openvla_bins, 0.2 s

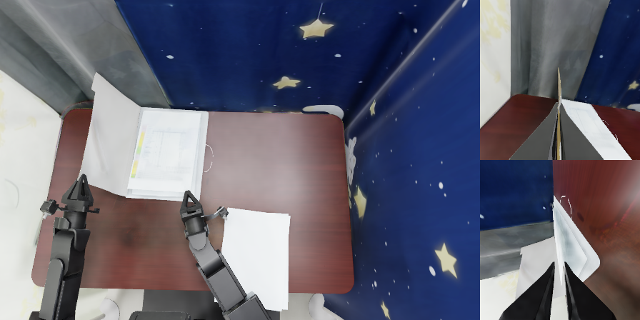R -164 111 1038, -28 -83 48, 1 50 87, 15. L -430 49 894, 9 -97 21, 96 4 -26, 2. Camera 1078, 0 -27 -96

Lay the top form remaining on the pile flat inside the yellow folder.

128 130 133 116 133 125 41 128 128 128 128 128 128 0
